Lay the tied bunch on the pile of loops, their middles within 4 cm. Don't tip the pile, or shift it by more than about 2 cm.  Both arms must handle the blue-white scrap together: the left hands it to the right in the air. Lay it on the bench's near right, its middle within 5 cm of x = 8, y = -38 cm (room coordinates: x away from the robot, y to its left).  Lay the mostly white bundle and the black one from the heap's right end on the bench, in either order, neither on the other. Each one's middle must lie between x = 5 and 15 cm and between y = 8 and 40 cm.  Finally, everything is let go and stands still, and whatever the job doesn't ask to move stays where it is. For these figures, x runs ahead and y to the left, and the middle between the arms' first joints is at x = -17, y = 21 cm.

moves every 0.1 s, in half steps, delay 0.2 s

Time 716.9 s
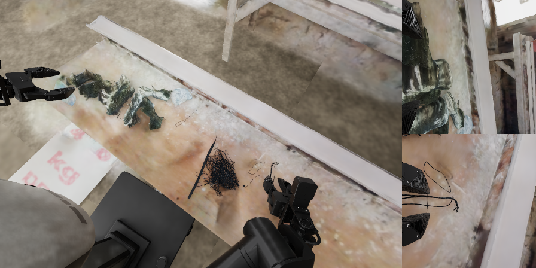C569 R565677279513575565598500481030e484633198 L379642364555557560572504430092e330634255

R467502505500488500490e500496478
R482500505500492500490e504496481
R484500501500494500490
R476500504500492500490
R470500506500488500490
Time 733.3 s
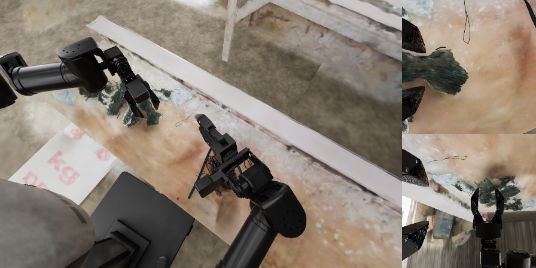C569 R496640320447534578481406528055e501624204 L446673341515597480418500443053e356606328

L513502420
L515502419
L516502421e517506496
L514504422e519504496
L514500425500500500490
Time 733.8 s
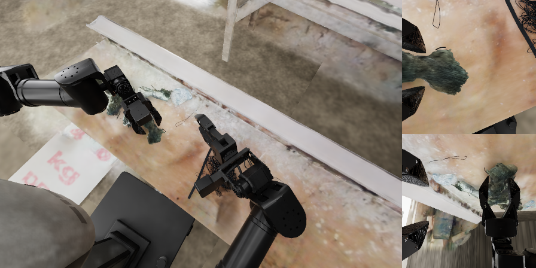C569 R496640320447534578481406528055e501624204 L450673323515597479418500443053e358610325

L515500424
L515502419
L515502419
L513506420
L513512420e535506488
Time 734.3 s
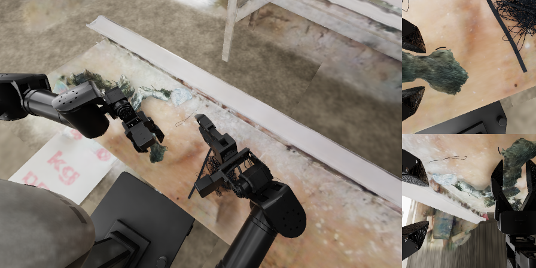C569 R496640320447534578481406528055e501624204 L454673305515597479419500442053e364613323

L512514426e535506488
L509536453
L506562474
L496552488
L495530493
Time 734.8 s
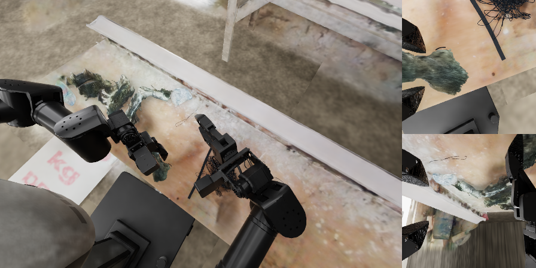C569 R496640320447534578481406528055e501624204 L457680290515597479418501443053e370616318

L501522497
L501516497500498500524
L501508497500498500524
L501502497500500500520
L499502498500500500509
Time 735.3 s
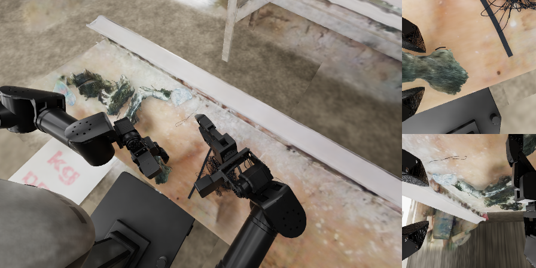C569 R495640320447534578481406528055e501624204 L457685289515597479418500442061e369619316

hold
hold
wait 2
L501460502
L502420503498500497500
L515396514488502486500
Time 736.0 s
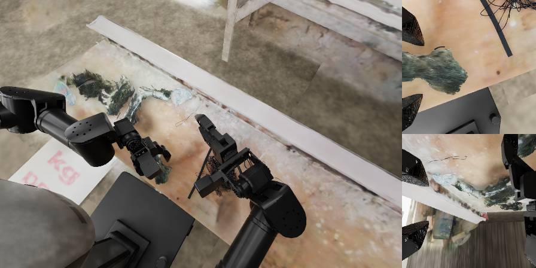C569 R495640320447534578481406528055e501624204 L456684288514597479418499442075e369618316

L515398521478500481500
L510438522484498487500
L504480509495498496500
hold
hold
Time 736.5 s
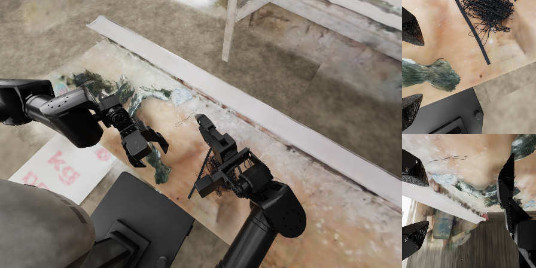C569 R495640320447534578481406528055e501624204 L458665291523592468418500442075e366615320

hold
hold
L506498515502496499500e501500502
L519500555506486501500e508498502
L533500608511474502500e517494503
L539498655514462503500e524490503
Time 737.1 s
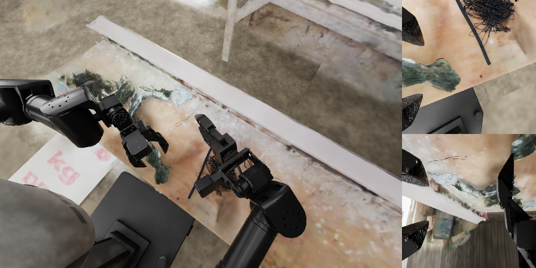C569 R495640320447534578481406528055e501624204 L459666293523592470420500441075e366615320

L532494687515452504500e528488505
L513494702513444505500e532486504
L492494700510442508500e534484503
L468498687507442510500e536484502
L454502663502446511500e534484503
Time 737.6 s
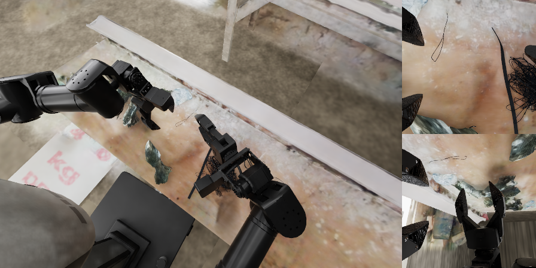C569 R495640320447534578481406528055e501624204 L465665336526596491448507415075e373612321

L444508631498452511500e531484503
L443510597496460512500e527486501
L452510565496470508500e520490501
L471508535496482505500e510494500
L487502514498492501500e506496501
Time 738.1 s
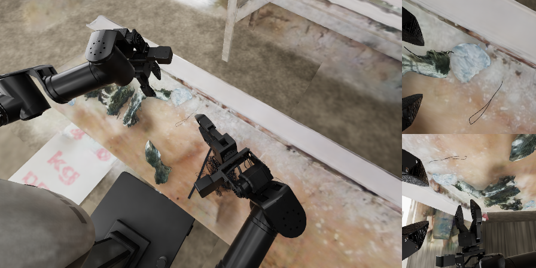C569 R495640320447534578481406528055e501624204 L452667371517598503486505401075e380609321

hold
hold
hold
hold
L504530502
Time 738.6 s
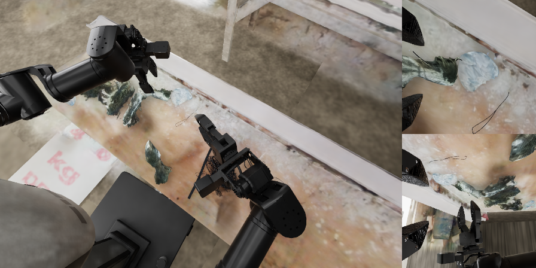C569 R495640320447534578481406528055e501624204 L450667374516599502492504400075e381608321

L509560503500502500500
L508560494
L513552494e514496495
L521554495e522492497
L512542499
L505532497
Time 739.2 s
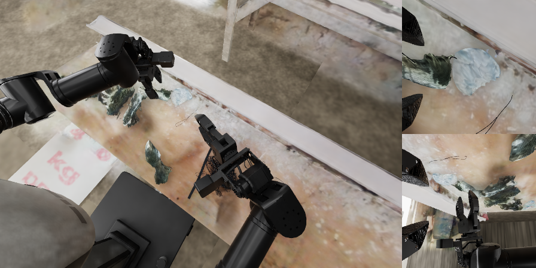C569 R495640320447534578481406528055e501624204 L453681375516599503492504400075e384610319

L502516499498502501460
L501508497498502501460
L502500499500500500460
L502500499500500500463
L502500499500500500464
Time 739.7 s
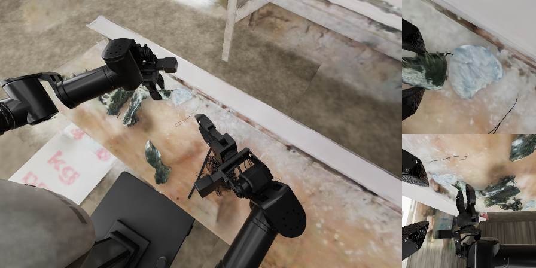C569 R495640320447534578481406528055e501624204 L454685374516599502491503400052e386609318

L502500499500502500464
L502458499
L500416500
L504390509
L503390508
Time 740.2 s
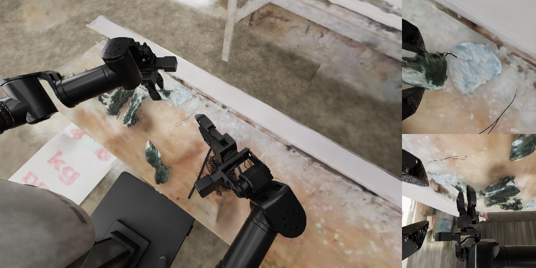C569 R495640320447534578481406528055e501624204 L454678373515599500490502400052e385607320

L502434506e487464531
L502476506e491478518
L495496506
hold
hold
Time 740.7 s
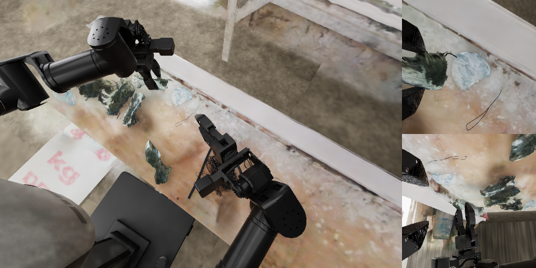C569 R495640320447534578481406528055e501624204 L454664374516599501490503401052e382602325

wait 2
L485500474500508500490
L469500448500518500490
L460506438500524500490
L460504438500524500490
L460504438500522500490e430500514
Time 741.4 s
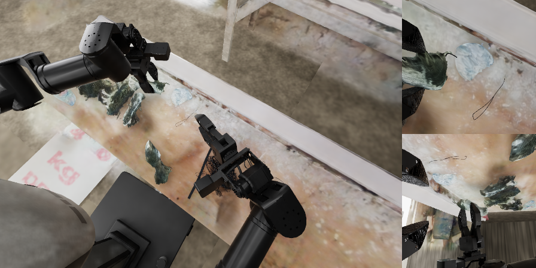C569 R495640320447534578481406528055e501624204 L450663368516599500482503402052e375604326

L461504437500522500490e433492515
L458500442501524502490
L460500438501524502490
L460504435501524502490
L460504435500524500490
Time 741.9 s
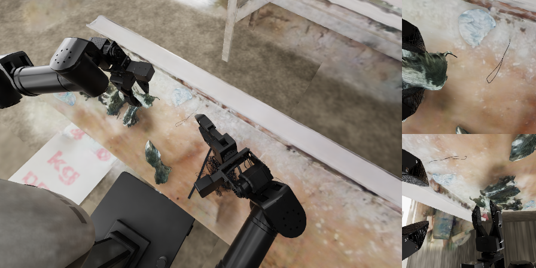C569 R495640320447534578481406528055e501624204 L441663352516599497463504407052e358605329

L460502435498524501490e447486505
L461502437498522501490e451480507
L460498442503522501490
L460500438500524500490
L460504435500524500490
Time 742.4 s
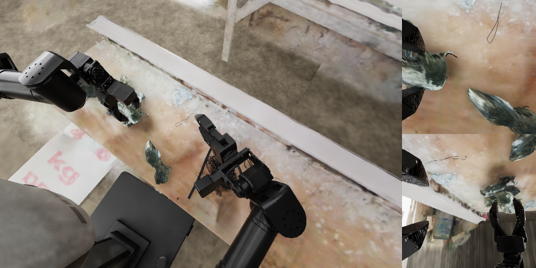C569 R495640320447534578481406528055e501624204 L430663335515599494443504418052e344603328

L461502437500522500490
L460502435498524501490e460480498
L460502438500524500490e461478500
L460506442501524502490
L461514437500526500490
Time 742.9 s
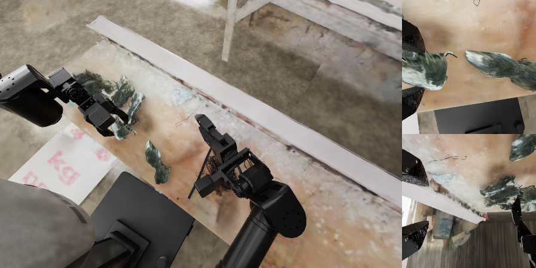C569 R495640320447534578481406528055e501624204 L420664319513599491427504432052e334601327

L468516447500520500490
L478540469498510501490
L490564485
L490552492
L492552496
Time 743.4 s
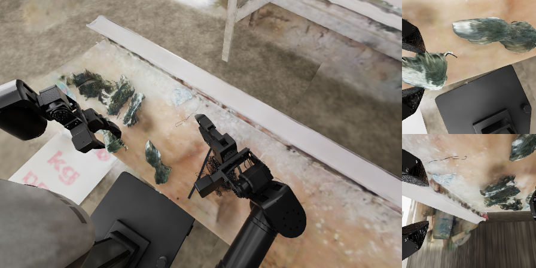C569 R495640320447534578481406528055e501624204 L415671309513599490418505442051e328601324

L500564500
L494554495
L495534493
L501524497
L499516498498500501525
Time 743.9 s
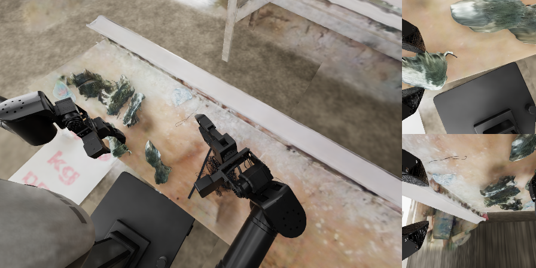C569 R495640320447534578481406528055e501624204 L414683309512599490419504442051e326604321

L499506498498500501525
L502502499500500500522
L502502499500500500510
hold
hold
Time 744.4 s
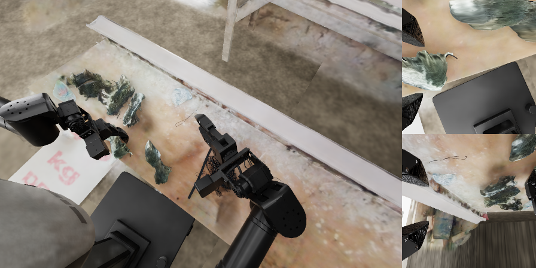C569 R495640320447534578481406528055e501624204 L414684309512599489419504442074e327605321

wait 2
L501460502
L501418504498500497500
L514396517488500486517
L516398523478500481517
L512436528490498485513
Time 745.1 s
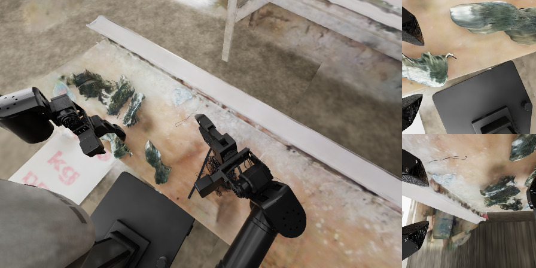C569 R495640320447534578481406528055e501624204 L414675308513598485418502442077e326603322

L505476521501498494506
hold
hold
hold
hold
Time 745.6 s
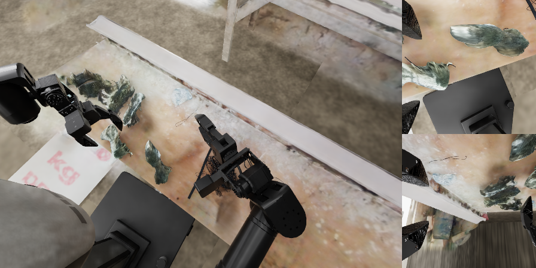C569 R495640320447534578481406528055e501624204 L415665311520596478419503442092e320598322

L517502515502488492500
L533508531503474483500
L535512537504468481500
L532512536502468482500
L532512536502468482500
L534512539504466481500
L535512537502466482500
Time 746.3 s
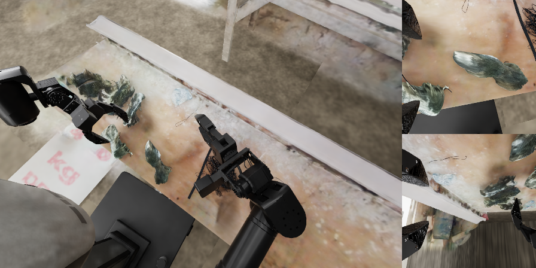C569 R495640320447534578481406528055e501624204 L424666319538592488436517425092e318602318

L534512535501468480500
L535512537501468480500
L531514537502468482500
L532512536502468482500
L532514536501466480500
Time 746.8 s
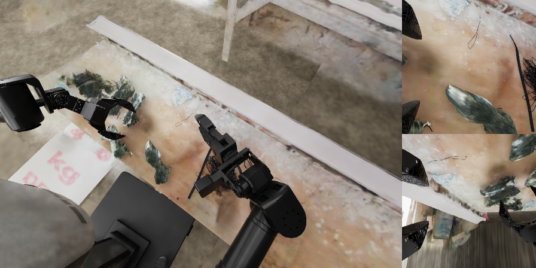C569 R495640320447534578481406528055e501624204 L434668329556583505464529411092e319611310

L534514535501466480500
L533516533502468482500
L532516536499468484500
L532516536495468486500
L534514539491466494500
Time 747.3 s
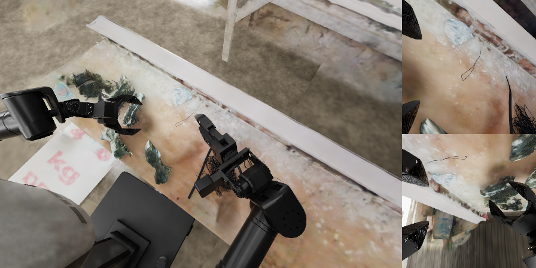C569 R495640320447534578481406528055e501624204 L444671340566571526500535406092e327625298

L534516539486464500500
L541506542484466501500
L541506542484466501500
L542506544484466501500
L541510542481466501500
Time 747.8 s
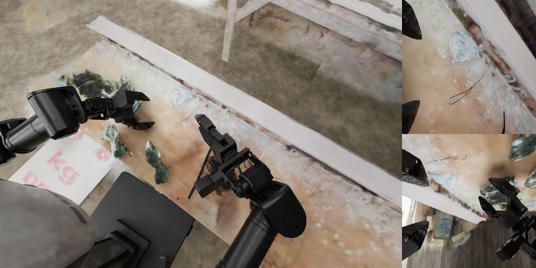C569 R495640320447534578481406528055e501624204 L451675349558573536527525407092e346633292

L539508543482466502500
L538510542482464502500
L540510540484466501500
L539512539481466501500
L530508543482468502500
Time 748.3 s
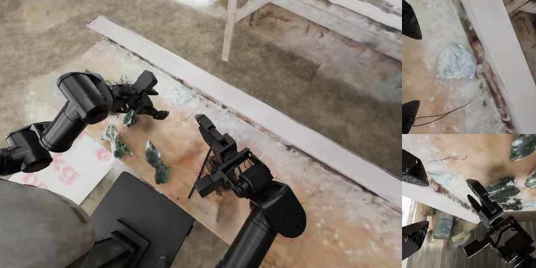C569 R495640320447534578481406528055e501624204 L462677359545580540554512416092e373633292

L522506546485468503500e529454570
L518506541488472504500e525456558
L504508527493484505500
L504508517495490503500
L511506512494490502500
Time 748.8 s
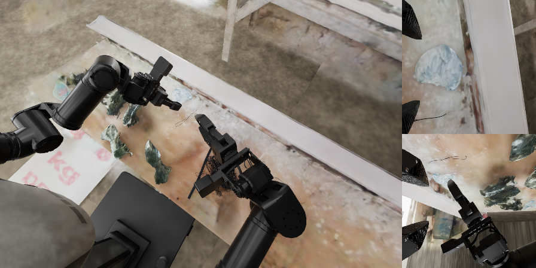C569 R495640320447534578481406528055e501624204 L469679366534585539572503430092e383624303

L510504515496490501500
L505504511497492502500
L506504508497492502500
L507504510497494502500
L506504508497494502500
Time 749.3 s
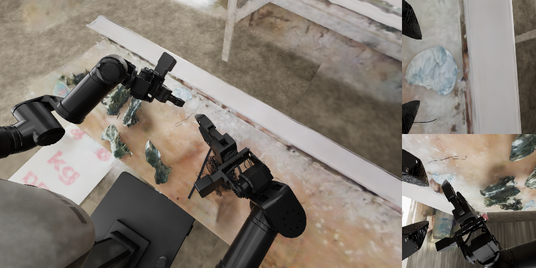C569 R495640320447534578481406528055e501624204 L471680369530587538577501436092e386620307

L506504508497492502500
L502502506
hold
hold
hold
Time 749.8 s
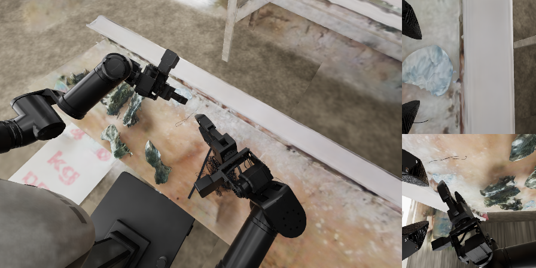C569 R495640320447534578481406528055e501624204 L473680371528588538580500440092e388616310

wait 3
L498514504500504500500
L497528507500508500500
L495534506
L495532503e484494516
L497526499e484494516
L492524506
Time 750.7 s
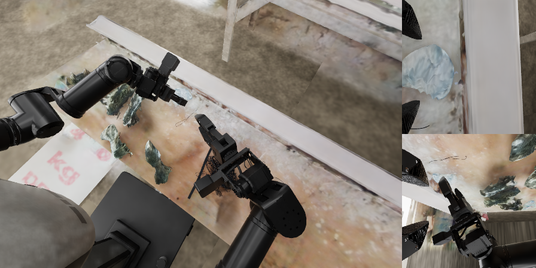C569 R495640320447534578481406528055e501624204 L474686371530588536578499438092e387616311

L498512501500502500460
L500502500500502500460
L499498503500500500460
L500500500500500500466
L500500500500500500466
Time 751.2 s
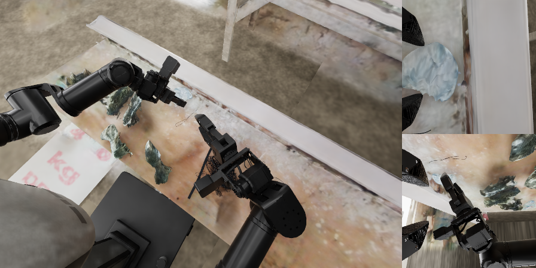C569 R495640320447534578481406528055e501624204 L472689372529588536578500437075e385615313

L502500499500500500466
L501476497
L501450497
L504434499
L503434501e488488518
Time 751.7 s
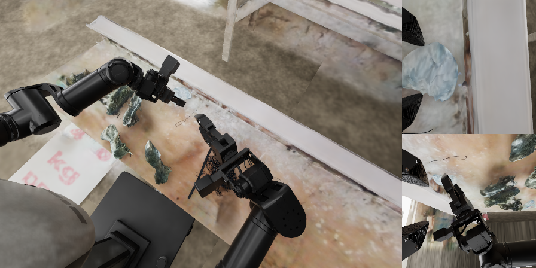C569 R495640320447534578481406528055e501624204 L472685371528589536578501437075e385614314

L506458501e488490518
L498486511
hold
hold
hold
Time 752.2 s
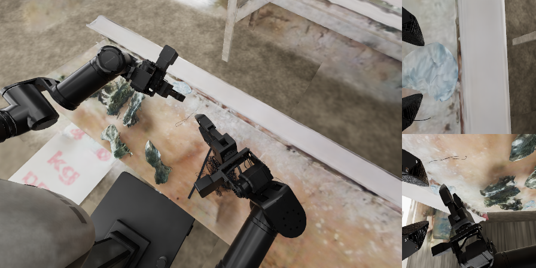C569 R495640320447534578481406528055e501624204 L472676371529589536578500437075e383613316

L506488484499514496490
L512476468496528491490
L511470463498534489490
L509470467498534489490e459478536
L511470466498534489490e460470540
L507472471500534493490
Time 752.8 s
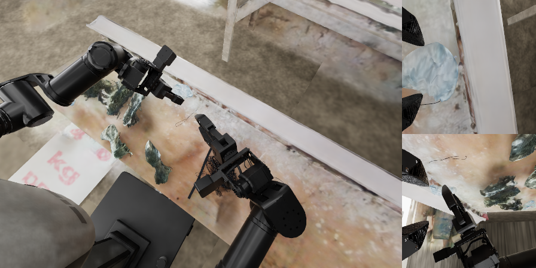C569 R495640320447534578481406528055e501624204 L475672364541587526564493424075e379612319

L509472464499534491490
L509470464499534491490
L508470465499534491490
L508470465499534491490
L509470467499532491490e479460526
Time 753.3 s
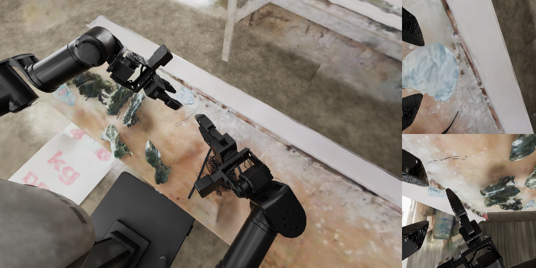C569 R495640320447534578481406528055e501624204 L478665354555583508536484408074e371605327

L511472466499532491490e484460526
L508474465499534491490
L507474464499534491490
L509472464499534491490
L511472463499534491490
